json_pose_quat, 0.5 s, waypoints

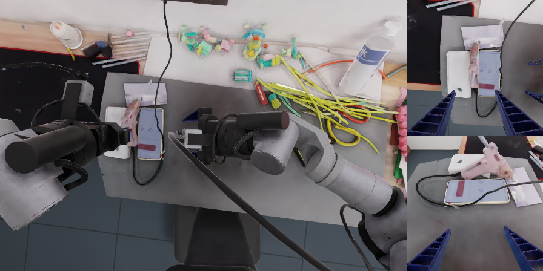R 308 78 52, 2 79 -62, 100 -2 0, 86. L 325 237 167, 26 0 -97, -2 -100 0, 66. Camera 307 -6 699, 0 5 -100, 0 -100 -5
{"right": {"position": [0.308, 0.078, 0.052], "rotation": [0.305, -0.643, -0.629, -0.313], "gripper": 0.086}, "left": {"position": [0.325, 0.237, 0.167], "rotation": [0.000, 0.991, -0.012, 0.131], "gripper": 0.066}}

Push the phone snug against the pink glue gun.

{"right": {"position": [0.308, 0.063, 0.067], "rotation": [0.305, -0.644, -0.627, -0.314], "gripper": 0.087}, "left": {"rotation": [-0.001, 0.991, -0.012, 0.131], "gripper": 0.067}}
